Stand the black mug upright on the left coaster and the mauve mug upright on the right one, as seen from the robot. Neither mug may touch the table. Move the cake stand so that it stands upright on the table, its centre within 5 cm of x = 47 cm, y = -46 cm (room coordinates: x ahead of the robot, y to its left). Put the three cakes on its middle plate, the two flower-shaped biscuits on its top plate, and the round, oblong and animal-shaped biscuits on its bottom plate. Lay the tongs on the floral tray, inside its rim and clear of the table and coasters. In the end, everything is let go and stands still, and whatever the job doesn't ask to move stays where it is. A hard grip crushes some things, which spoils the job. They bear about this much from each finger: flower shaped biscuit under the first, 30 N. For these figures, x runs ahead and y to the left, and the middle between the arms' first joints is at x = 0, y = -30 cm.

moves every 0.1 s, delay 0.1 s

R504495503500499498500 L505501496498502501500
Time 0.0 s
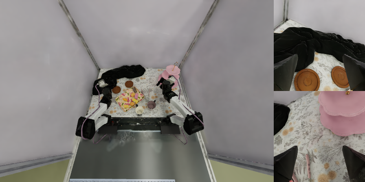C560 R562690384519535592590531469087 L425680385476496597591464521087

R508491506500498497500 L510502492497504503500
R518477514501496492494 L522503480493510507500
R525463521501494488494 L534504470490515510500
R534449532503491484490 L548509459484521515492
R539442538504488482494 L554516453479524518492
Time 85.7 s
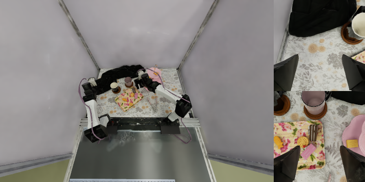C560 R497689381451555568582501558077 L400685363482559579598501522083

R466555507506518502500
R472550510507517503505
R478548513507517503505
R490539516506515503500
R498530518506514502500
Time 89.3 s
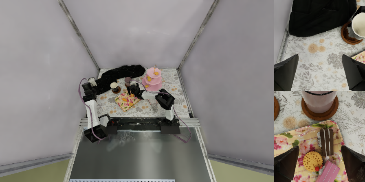C560 R481720384466552579592499540082 L400685363482559579598501522083

R500519515501503501500
R498517516
R495512514502501502500
R493508513502500503500
R493503512503500503500
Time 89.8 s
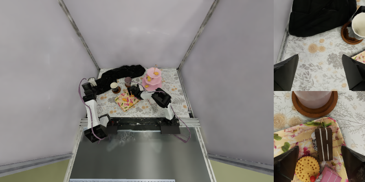C560 R482730387470554579593498537082 L400685363482559579598501522083

R492498511503500503500
R491493509503499503500
R492490508503499503500
R492488507502499503494
R492488507502499503494
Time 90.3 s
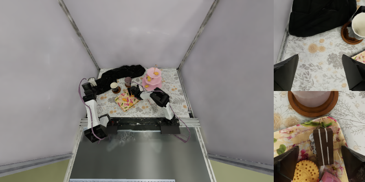C560 R482734389470553579593498537081 L400685363482559579598501522083

R493489506502499503488
R493489507502499502488
R493489506502499502488
R493489506502499502488
R493489506502499502488
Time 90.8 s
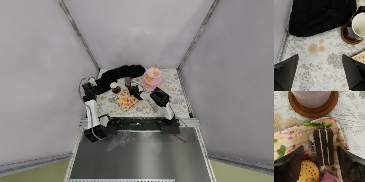C560 R482733389470553579593498537063 L400685363482559579598501522083

R493489506502499502488
R493489506502499502488
R493489506502499502488
R493490506502499502488
R495491505501499502488
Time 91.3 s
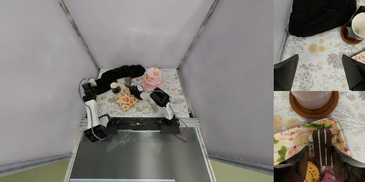C560 R481732390469552580593499537039 L400685363482559579598501522083

R497496503501499501488
R498498501500499500488
R498498500500499500488
R498498500500499500488
R498499500500499500494
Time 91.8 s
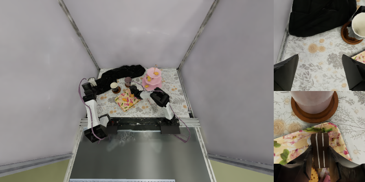C560 R481731390469551580593499536028 L400685363482559579598501522083

R498499500500499500494
R498493500500499500494
R498487500500499500504
R504474498
R511462497501500500500
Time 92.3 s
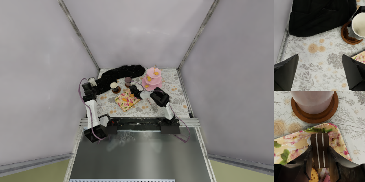C560 R481731390469552580593499536028 L400685363482559579598501522083

R527449493501502501500
R540440491503504502500
R559448485502506501500
R572463481501508498500
R578475478499509496500
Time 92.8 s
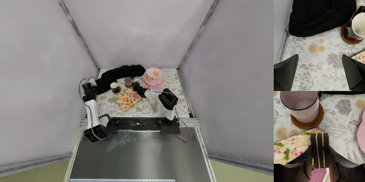C560 R491712390471547583595502532028 L400685363482559579598501522083

R579479478499509496500
R578477478500508496500
R578476478500508496500
R575478478500508496500
R572482477499507496500
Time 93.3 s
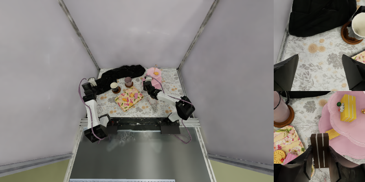C560 R520697385482543589598503518028 L400685363482559579598501522083

R560492482497506496500
R550501487496505495500
R531512495495503495500
R518520500494501495500
R507522501495499495500
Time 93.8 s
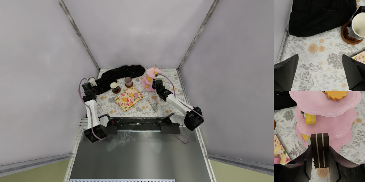C560 R542688384494539592600503505028 L400685363482559579598501522083

R502521502495498496500
R499516499496497497500
R499511498498497498500
R499507497
R499506497
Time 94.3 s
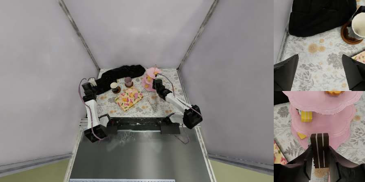C560 R542692385495543590600500505028 L400685363482559579598501522083

R499506497
R499506497
R499506497
R499506497
R500506497
R500506497
R500503498
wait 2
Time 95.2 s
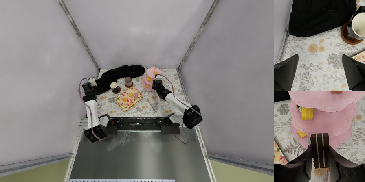C560 R542693384494543590600500507028 L400685363482559579598501522083

R501502502
R501503506
R501507514
R500511522
R499513528
R497509532
R495500532503499502500
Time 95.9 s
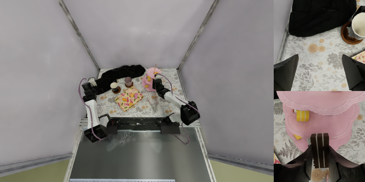C560 R543700389495547588600498506028 L400685363482559579598501522083

R493493532505499503500
R493492527505499502500
R494495523503499502500
R495496517
R496497513
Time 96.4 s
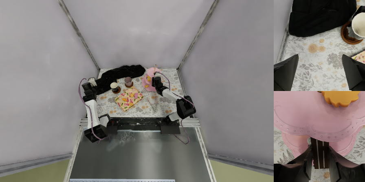C560 R543701399495544590600499506028 L400685363482559579598501522083

R497497509
R497497506
R497496505500500500539
R497496505500500500539
R497495505500500500531
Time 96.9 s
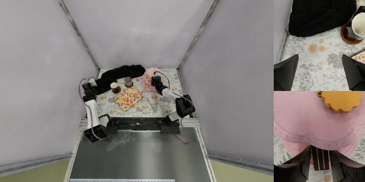C560 R542702400495544590600499506050 L400685363482559579598501522083

R497493505
R498489496
R498485487
R499483481501499501500
R501482477
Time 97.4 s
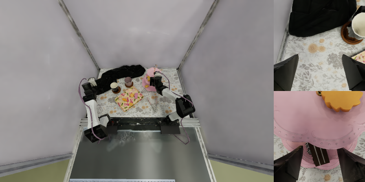C560 R543699399494543590600500506066 L400685363482559579598501522083

R496489466499496500500
R491498457496493498500
R478507448494489498500
R467511444494486497500
R453522445494483497500
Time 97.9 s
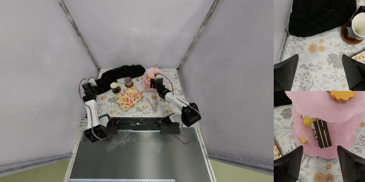C560 R539694387487540591599501514066 L400685363482559579598501522083

R446531447493483496500
R444535450494483496500
R443534454495484498500
R442532456496485499505
R441530458497486500505
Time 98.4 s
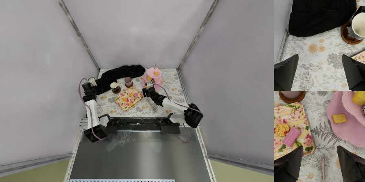C560 R516703367464546581591497542067 L400685363482559579598501522083

R440527459498485501505
R440525459498485501500
R441525462498485502500
R440525463498485502500
R445522473498485503500
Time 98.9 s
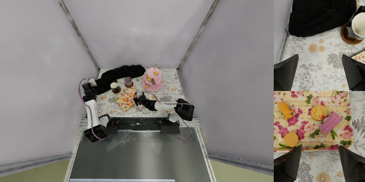C560 R492719348447553566576495565072 L400685363482559579598501522083

R447518481499485505500
R457512492499488507500
R464510498500489507500
R473504499501492506500
R478498501502495506500
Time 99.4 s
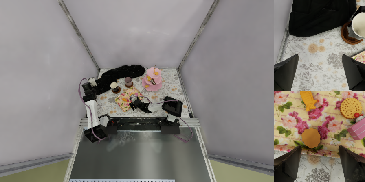C560 R482730343439555557567498574072 L400685363482559579598501522083

R483492503502497505500
R486490503502499505500
R488492502501499503500
R490493502
R491494502
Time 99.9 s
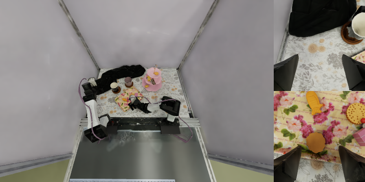C560 R480730344435553555565499576072 L400685363482559579598501522083

R491494502
R491494502
R491494502
R491494502
R491494502
R492495502
R496498500
hold
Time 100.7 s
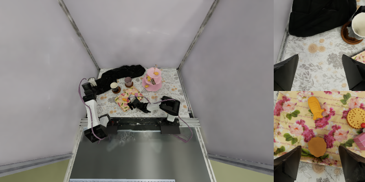C560 R477728344434551556565500576072 L400685363482559579598501522083

R501502498
R501502498
R501502499
R501502498
R501502498
R501502499
R501502499
R501502498
R501502498
R501502499
R501502498
R501502498
R499504499
R498507498
R497506498
R496506499
R494504499
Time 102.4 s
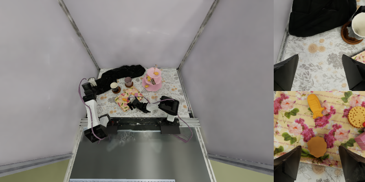C560 R477731344435552555565499576072 L400685363482559579598501522083

R492504499
R492506499
R492506499
R493505499
R493505499
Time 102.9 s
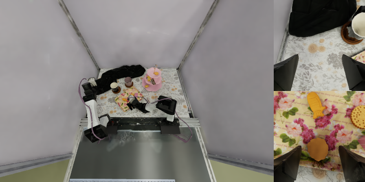C560 R476734345436553555565499576072 L400685363482559579598501522083

R494504499
R495505498
R496505497
R498507497
R499509496
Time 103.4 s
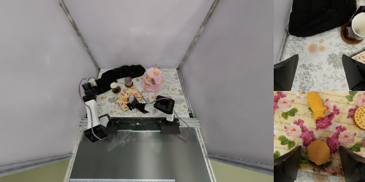C560 R475735346435551556565500576072 L400685363482559579598501522083

R502511494
R504514493
R506514493
R507514492498499497500
R509514491498499496500
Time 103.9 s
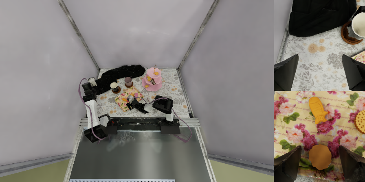C560 R473735346433548557565501576072 L400685363482559579598501522083

R509514491498499496500
R509514491498500496500
R509514491498500496500
R509514491498499496500
R510514491498499496500
R510514491498499496500
R510514491498499496500
R510514491498499496500
R510514491498500496500
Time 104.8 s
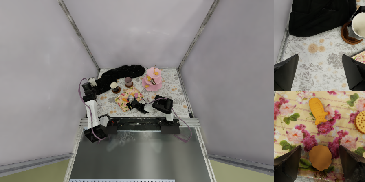C560 R473735346433547557565501576072 L400685363482559579598501522083

R510514492497500495500
R509514492497500495500
R509514493497500495500
R509514493497500495500
R509514493497500495500
R509514493497500495500
R509514493497500495500
R509514493497500495500
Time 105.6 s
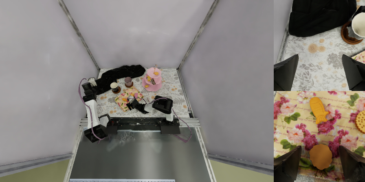C560 R473735346432547557564501576072 L400685363482559579598501522083

R509513494497500495500
R509513495497500495500
R500500500500500500500
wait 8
R500500500500500500494
R500500500500500500494
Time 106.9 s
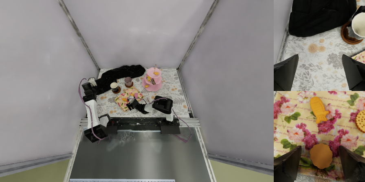C560 R473735346432546557565500576072 L400685363482559579598501522083

R500500500500500500488
R500500501500500500488
R500500501500500500488
R500500501500500500488
R500500501500500500488
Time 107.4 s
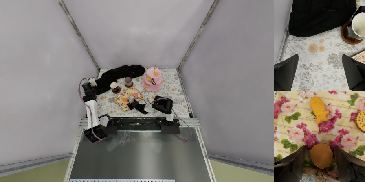C560 R473735346432546557565500576052 L400685363482559579598501522083

R500500501500500500488
R500500500500500500488
R500500500500500500488
R500500500500500500488
R500500500500500500488
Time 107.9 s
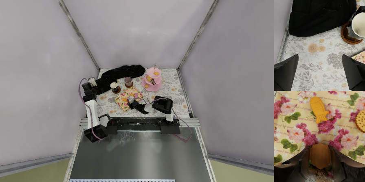C560 R473735346432546557565500576038 L400685363482559579598501522083

R500500500500500500494
R500500500500500500494
R500494500500500500494
R500488500500500500504
R505474504500502500500
R509460508500504500500
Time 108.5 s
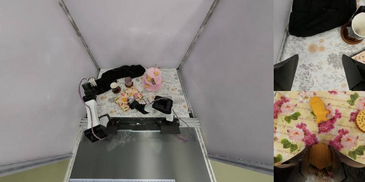C560 R473735345433547557565500576038 L400685363482559579598501522083

R518444519500510501500
R524430531501515504500
R533425544502522506500
R539423555503527506500
R543424558504530506500
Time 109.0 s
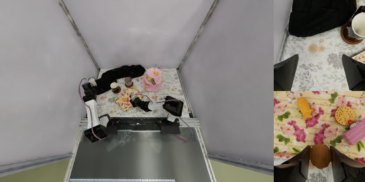C560 R484723349442553561572499569038 L400685363482559579598501522083

R545425558504531505500
R548426556504531505500
R550426556505531505500
R553426555505531505500
R554425554505531504500
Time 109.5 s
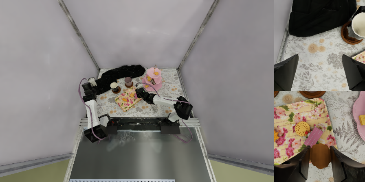C560 R503703369469555578592498539038 L400685363482559579598501522083

R555424553506531504500
R556423551506531504500
R556428549506531503500
R556434548505531502500
R550446544504529501500
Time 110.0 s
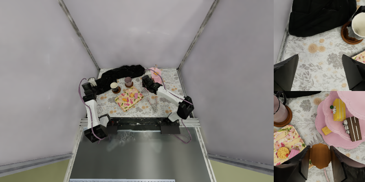C560 R519684386493554584600499509038 L400685363482559579598501522083

R545455540504526501500
R535466533505521501500
R526473529506517501500
R518476522507512502500
R513475520508509503500
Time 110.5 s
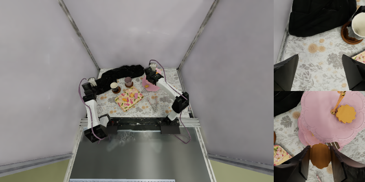C560 R531679398515557581599495486038 L400685363482559579598501522083

R511471516510507504500
R509467514511506504500
R508467513511506504500
R507467513511505504500
R507467513511505504500
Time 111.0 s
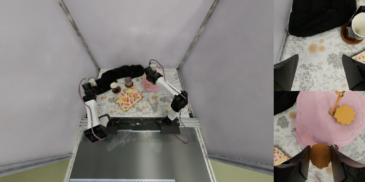C560 R532680399517558579598494484038 L400685363482559579598501522083

R507467513511505504500
R507467513511505504500
R507467513511505504500
R506469512511505504500
R504477508509504503500
R501485504506502502500
R500489501504501502500
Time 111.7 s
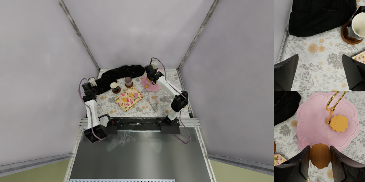C560 R533675402519553582598496479038 L400685363482559579598501522083

R500490501503500502500
R499490501503500503500
R499490501503500503500
R499490501503500503500
R499491500503500502500
R499491500503500502500
R499491500503500502500
R499491500503500502500
R499491500503500502500
R499492500502500502500
R500493500
R500496500
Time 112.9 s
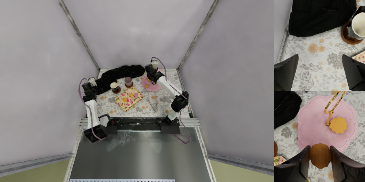C560 R533673402519551584598499479038 L400685363482559579598501522083

hold
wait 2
R501503502
R501505504
R503510511
R504516517
